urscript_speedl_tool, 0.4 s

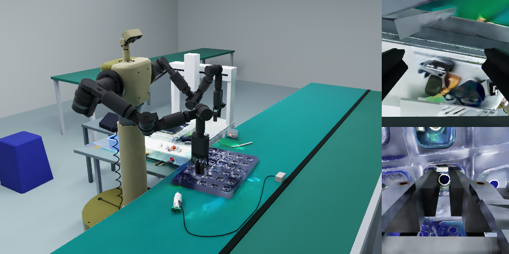R 46 829 1594, 0 100 0, 83 0 -56, 11. L 174 741 2177, -1 100 1, -33 0 -94, 78. Camera 859, 0 34 94, 100 0 0

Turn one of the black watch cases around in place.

speedl(in_tool([-0.004, 0.003, -0.038, 0.00, 0.00, -0.01]), a=5) # right
rq_move(176) # right
speedl(in_tool([0.000, 0.000, 0.000, 0.00, 0.00, 0.00]), a=5) # left
rq_move(0) # left
